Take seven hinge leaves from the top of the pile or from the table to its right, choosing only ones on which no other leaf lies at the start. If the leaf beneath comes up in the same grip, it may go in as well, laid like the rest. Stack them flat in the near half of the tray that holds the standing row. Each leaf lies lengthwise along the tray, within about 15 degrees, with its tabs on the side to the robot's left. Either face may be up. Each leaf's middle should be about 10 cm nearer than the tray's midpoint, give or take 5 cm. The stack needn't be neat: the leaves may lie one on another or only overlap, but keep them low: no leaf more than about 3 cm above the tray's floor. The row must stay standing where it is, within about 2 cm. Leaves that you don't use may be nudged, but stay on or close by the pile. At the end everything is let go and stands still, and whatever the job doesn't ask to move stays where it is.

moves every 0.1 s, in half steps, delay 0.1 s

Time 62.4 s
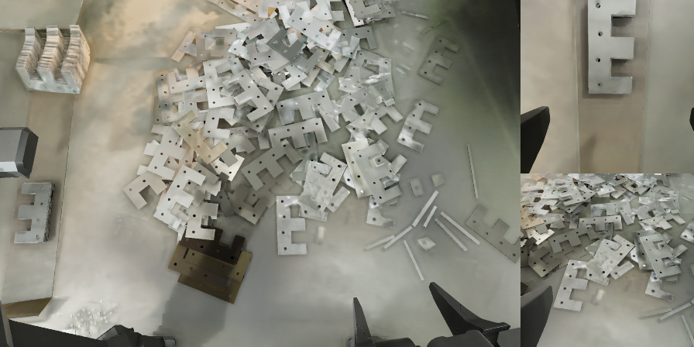C575 R540603245484556581598502518086 L406624284496599489400495495086

hold
hold
hold
hold
hold
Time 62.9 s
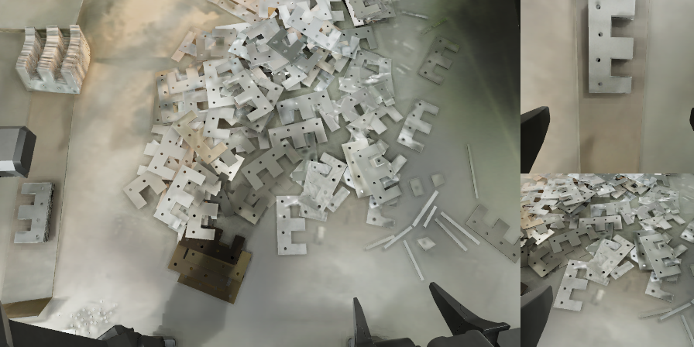C575 R540603245484556581598502518086 L406624284495599489400495495086

hold
hold
hold
hold
hold
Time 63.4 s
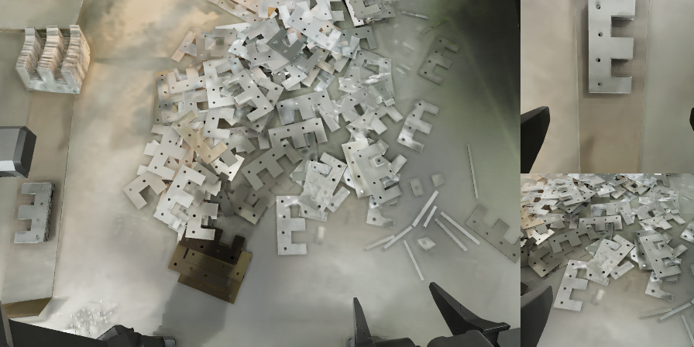C575 R540603245484556581598502518086 L406624284495599489400495495086

hold
hold
hold
hold
hold
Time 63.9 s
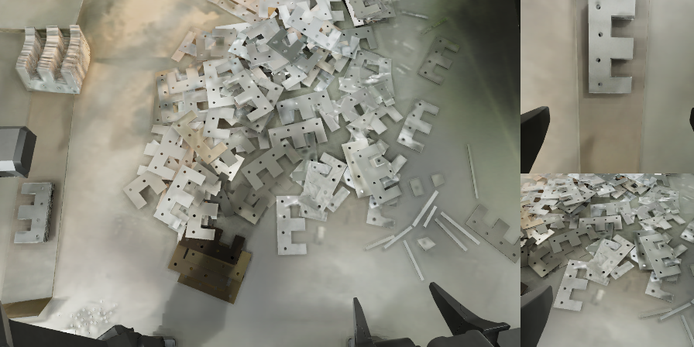C575 R540603245484556581598502518086 L406624284495599489400495495086

done
